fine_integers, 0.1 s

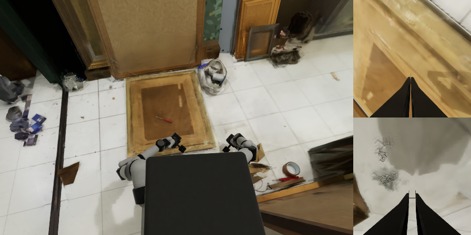R 411 -434 52, 19 -22 -96, 75 66 -1, 10. L 444 -10 84, 35 -40 -85, -56 64 -53, 1. Camera -147 19 1417, 51 -2 -86, -5 -100 -1
41129,-43414,5212,11824,26147,-1860,973,44404,-995,8434,-9953,26700,-7561,121

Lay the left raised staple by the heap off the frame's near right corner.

41034,-43004,3519,11809,26211,-1731,653,44342,-1099,7843,-9929,26737,-7597,0
